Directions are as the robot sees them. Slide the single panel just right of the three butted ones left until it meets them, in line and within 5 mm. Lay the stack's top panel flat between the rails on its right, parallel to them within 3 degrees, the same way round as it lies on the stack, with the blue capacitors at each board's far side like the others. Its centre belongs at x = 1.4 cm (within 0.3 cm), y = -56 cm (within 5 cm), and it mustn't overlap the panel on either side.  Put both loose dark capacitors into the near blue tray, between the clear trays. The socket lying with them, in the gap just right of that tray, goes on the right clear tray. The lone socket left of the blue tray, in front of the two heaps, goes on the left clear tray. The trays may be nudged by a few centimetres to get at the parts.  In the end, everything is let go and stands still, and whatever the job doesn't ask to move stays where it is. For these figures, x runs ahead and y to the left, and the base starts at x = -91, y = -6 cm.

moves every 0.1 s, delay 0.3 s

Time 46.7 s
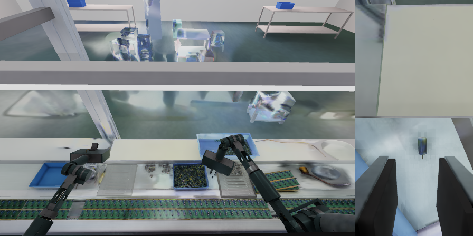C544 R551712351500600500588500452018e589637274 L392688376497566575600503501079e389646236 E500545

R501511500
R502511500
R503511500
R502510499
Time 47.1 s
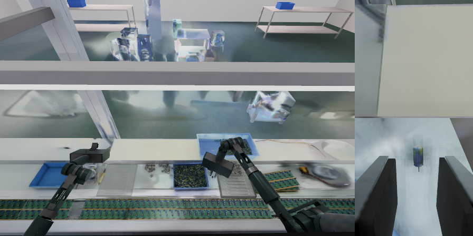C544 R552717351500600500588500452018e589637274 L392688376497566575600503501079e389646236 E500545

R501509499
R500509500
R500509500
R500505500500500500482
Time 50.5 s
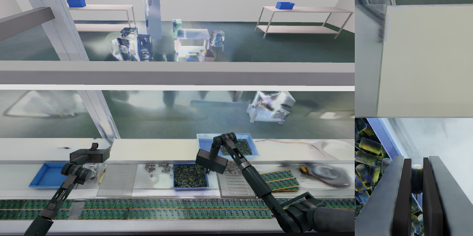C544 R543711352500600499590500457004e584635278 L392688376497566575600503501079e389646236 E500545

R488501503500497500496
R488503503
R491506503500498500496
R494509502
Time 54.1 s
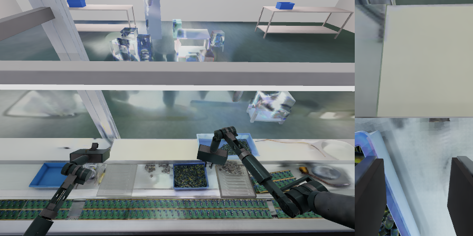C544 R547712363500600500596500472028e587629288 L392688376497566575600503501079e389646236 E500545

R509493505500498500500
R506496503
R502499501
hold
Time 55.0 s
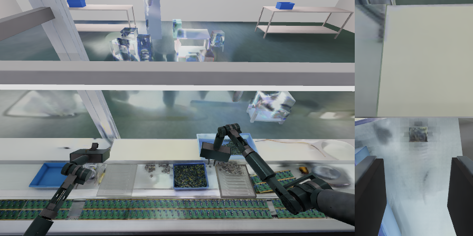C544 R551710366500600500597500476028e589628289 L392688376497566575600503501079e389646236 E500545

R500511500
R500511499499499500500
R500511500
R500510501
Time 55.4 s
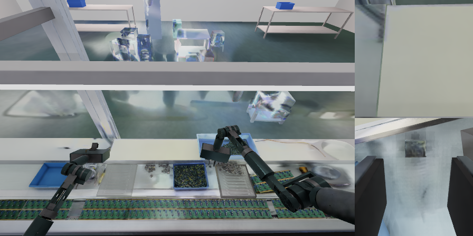C544 R552715367500600500597500476028e588626291 L392688376497566575600503501079e389646236 E500545

R501510502
R502510503
R501509502
R500508500
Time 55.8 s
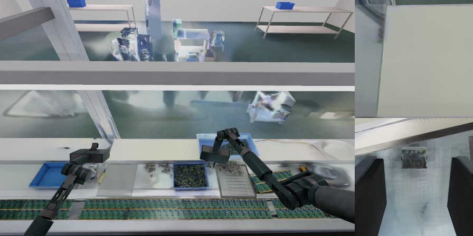C544 R552719367500600499597500477028e587626292 L392688376497566575600503501079e389646236 E500545

R499507500
R499507500
R500504500500500500472
R500501500500500500472
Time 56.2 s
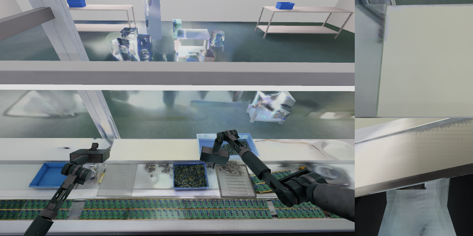C544 R552723368500600499597500477028e585624293 L392688376497566575600503501079e389646236 E500545

R500500500500500500489
R500500500500500500489
R500500500500500500489
R500495499
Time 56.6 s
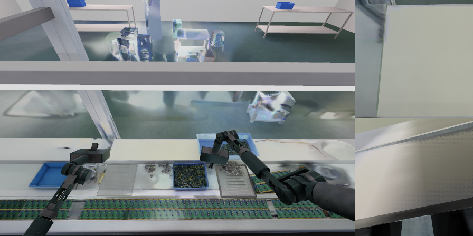C544 R552724368500600499597500477011e585623294 L392688376497566575600503501079e389646236 E500545

R499490499
R500490500
R500490500
R500490500
R500490500
R501489500
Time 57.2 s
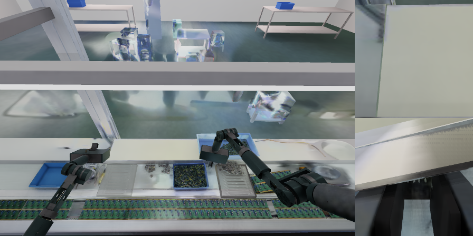C544 R551719369500600500597500477011e586624293 L392688376497566575600503501079e389646236 E500545

R501489500
R500490500
R500490500
R500489500
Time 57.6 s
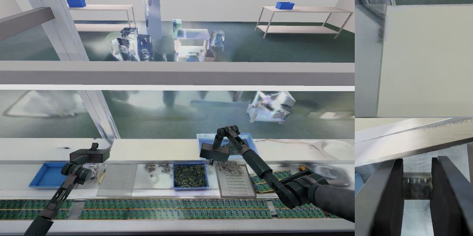C544 R551714369500600500597500477011e587625292 L392688376497566575600503501079e389646236 E500545

R500489500
R500494500
hold
hold
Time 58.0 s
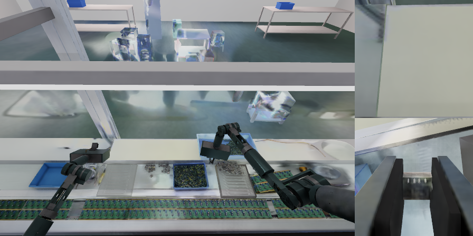C544 R551709369500600500597500478011e588626292 L392688376497566575600503501079e389646236 E500545

hold
R507500500501501500490e509502498
R521498497504503499490e531507492
R533499485505503499490e555509484
R537503464503500499490e571507478
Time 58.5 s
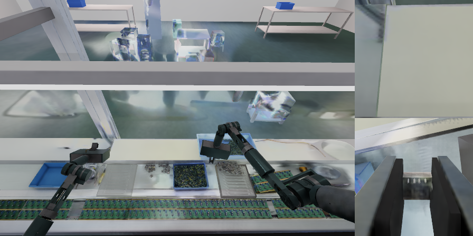C544 R552709369499600500597501477011e593626291 L392688376497566575600503501079e389646236 E500545

R534507442499498499490e574501474
R527507435496498499490e563495476
R517507451495498499490e538494484
R508504479e516497493
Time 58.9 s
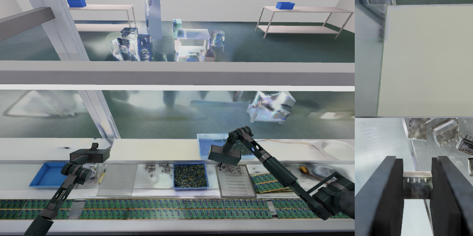C544 R564709354499600504597502475011e613628284 L392688376497566575600503501079e389646236 E500545

R503501496
hold
hold
hold
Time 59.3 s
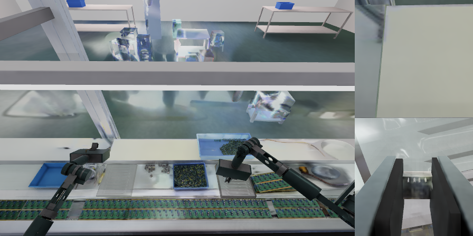C544 R569711341500600499597500477011e626627279 L393688376497566575600503501079e389646236 E500545

R500505500
R500510501
R500512501
R499513500
R500507499500500500514
R500502499500500500509
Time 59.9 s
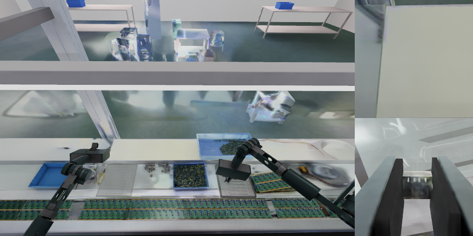C544 R569714342500600500597500476011e626628279 L392688376497566575600503501079e389646236 E500545

hold
hold
hold
hold
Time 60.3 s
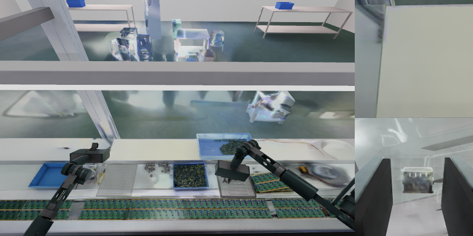C544 R569716342500600499597500476021e625628279 L392688376497566575600503501079e389646236 E500545

hold
R500495500503500500500
R500489500505500499500
R500487500505500498500
R501488500505500499500
R501489499505500499540
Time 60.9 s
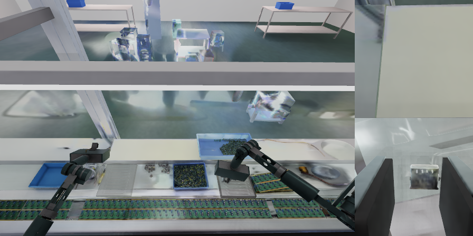C544 R568714342500600504597501477020e626628278 L392688376497566575600503501079e389646236 E500545

R501489497505500498540
R500489495506500499538
R501490494506500499519
R501490494505500498505
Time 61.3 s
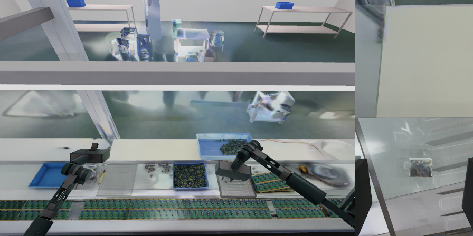C544 R568708342502599511597500477060e630627276 L392688376497566575600503501079e389646236 E500545

R500490494505500499500
R500494496
R501499498
hold
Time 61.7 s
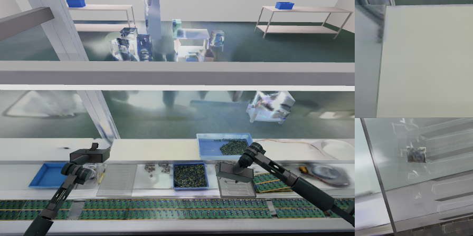C544 R568704340504598519597501477079e633627274 L392688376497566575600503501079e389646236 E500545

hold
L506504499498500499500e502500502
L524515497494500496500e508501509
L548526494488500494500e516501517
L568532489483500493500e524501526
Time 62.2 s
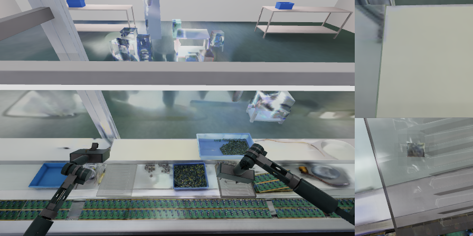C544 R568703339504598521597501477079e634627273 L393688376497567575600503501079e390646237 E500545

L580528485481500493500e529499530
L587524478479501495500e532496534
L587513475479502498500e534493536
L577503474481503501500e533490534
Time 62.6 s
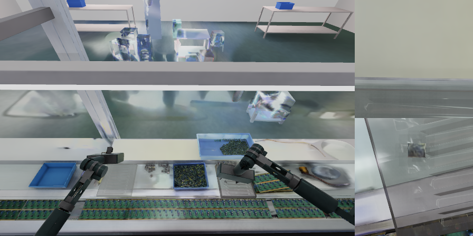C544 R568703339504598521597501477079e634627273 L415701371503581559600494502079e397646244 E500545

L567495475485503503500e532489531
L550490479489502505500e526489525
L535490484492502505500e520490520
L520492492496501504500e513493512
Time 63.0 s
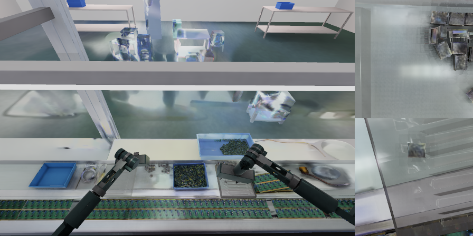C544 R568703339504598521597501477079e634627273 L449706360506595531600493502079e410643258 E500545

L508496498e505497505
L502499500
hold
hold
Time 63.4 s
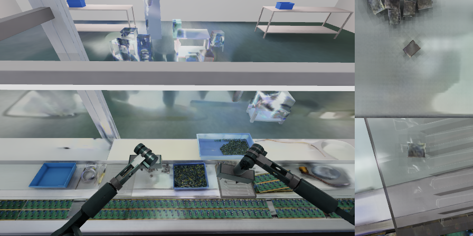C544 R568703339504598521597501477079e634627273 L462703354500598521600500501079e418640266 E500545

hold
L499506499498494499460
L499511498496487498460
L499512498496485498471e496496512
L499512499496486498486e490496516
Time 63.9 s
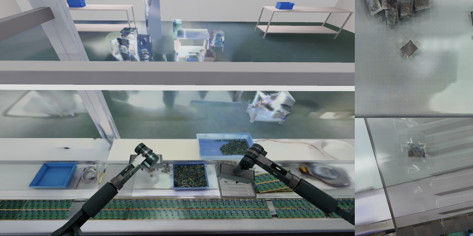C544 R568703339504598521597501477079e634627273 L462703354500598520600500502069e418639266 E500545

L496512500496486499494
L499511500496486499500
L500512499496486499500e496494514
L500512499496485498500e491494517
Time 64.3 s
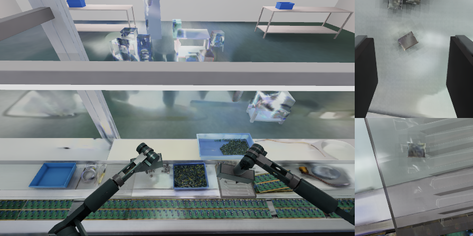C544 R568703339504598521597501477079e634627273 L461709353499599513596498527031e418638271 E500545

L498512501496486499500
L499512501496486499500
L501511500496486498500
L500512500496486498500e493493517
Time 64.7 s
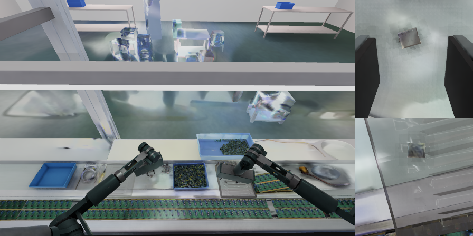C544 R568703339504598521597501477079e634627273 L462714352499600507589498546030e417636275 E500545

L500512500497489499500e488493518
L496511502498494501500
L499507501499497500500
L500506501
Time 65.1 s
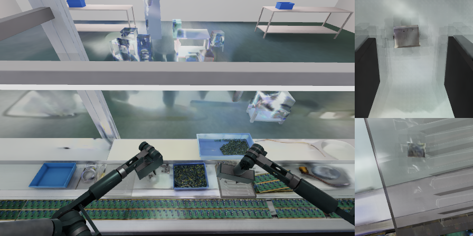C544 R568703339504598521597501477079e634627273 L462720352501600501576499565030e418633279 E500545

L500508500e490496510
L500505500e487496512
L498501501500501501470
L499500500500500500470
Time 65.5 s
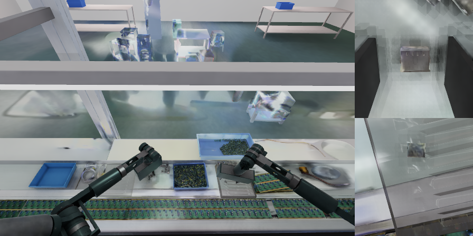C544 R568703339504598521597501477079e634627273 L462723352501600500575499567030e416632282 E500545

L500500500500500500489
L500500500500500500489
L500500500500500500489
L500494500
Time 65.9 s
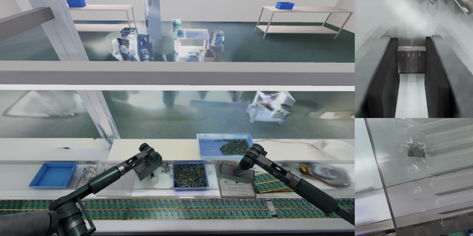C544 R568703339504598521597501477079e634627273 L462723353501600499575500567011e413631284 E500545

L500489500
L500487501
L500487500e488498506
L501487500e487497508
L497488501
L499493501
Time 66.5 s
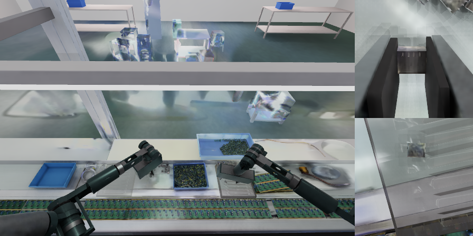C544 R568703339504598521597501477079e634627273 L462719353501600499575499567011e412631284 E500545

hold
hold
hold
L481502499e486505495
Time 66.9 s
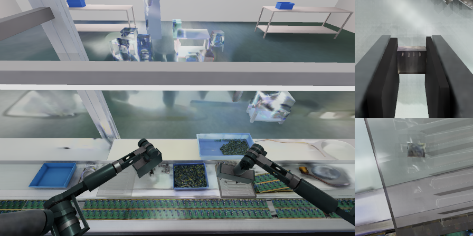C544 R568703339504598521597501477079e634627273 L462715353501600500575499566011e407631285 E500545

L437504498499499500490e454512485
L404502496500499500490e431513477
L418498496e442508479
L462499498e475502491
L493500500
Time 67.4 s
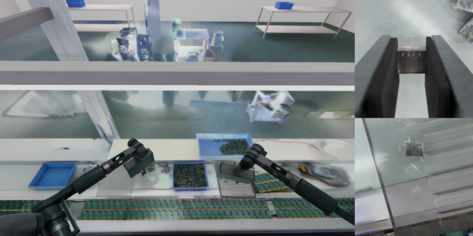C544 R568703339504598521597501477079e634627273 L440715352502600500574499567011e397633282 E500545

hold
hold
hold
L501505500
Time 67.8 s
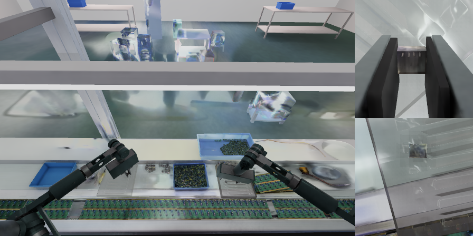C544 R568703339504598521597501477079e634627273 L430715352501600500574500568011e386635278 E500545

L501510500
L500511499
L500511500
L500507500500501500514
L500502500500501500509
hold
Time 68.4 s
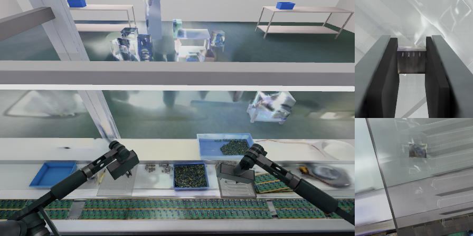C544 R568703339504598521597501477079e634627273 L430718352501600500574499567011e387635278 E500545

hold
hold
hold
hold
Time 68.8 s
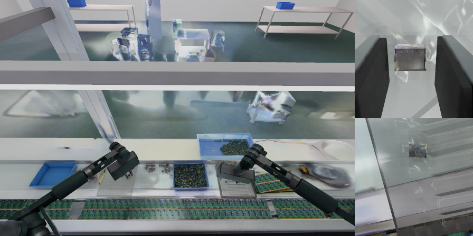C544 R568703339504598521597501477079e634627273 L430720351501600500574499567021e387635278 E500545

L500495500501500502500
L499489501503500503500
L500488500504500503500
L500489499503500503500
L500489499503500503500
L500489499504500503500
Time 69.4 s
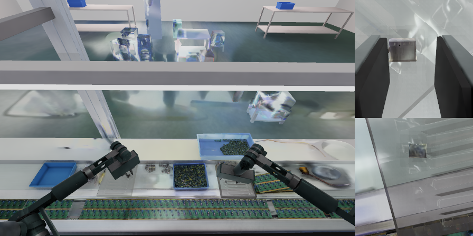C544 R568703339504598521597501477079e634627273 L431716352499600503575499566020e387635277 E500545

L500489497503500503540
L500490495503500503540
L501490495504500503538
L500491494503501503519
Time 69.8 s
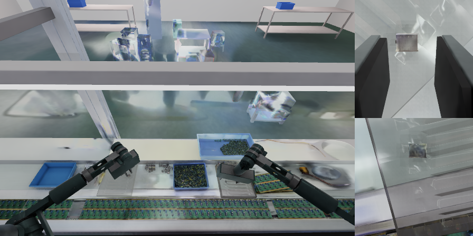C544 R568703339504598521597501477079e634627273 L430711352494599508575499567031e386636275 E500545

L500490495503501503505
L500490495503500502500
L500495497
hold
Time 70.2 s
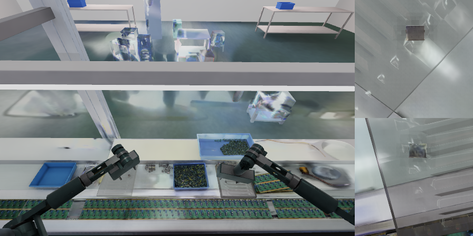C544 R568703339504598521597501477079e634627273 L430707350489599513575500566080e385637273 E500545

hold
hold
hold
hold
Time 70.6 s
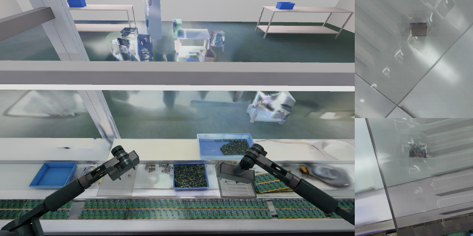C544 R568703339504598521597501477079e634627273 L430705349488598515575499566080e384637272 E500545

hold
hold
hold
hold
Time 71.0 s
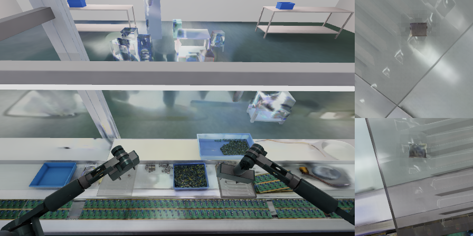C544 R568703339504598521597501477079e634627273 L430705349488598515575499566080e384637272 E500545

hold
hold
hold
hold
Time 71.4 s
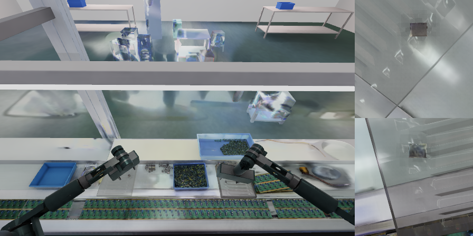C544 R568703339504598521597501477079e634627273 L430705349488598515575499566080e384637272 E500545

done
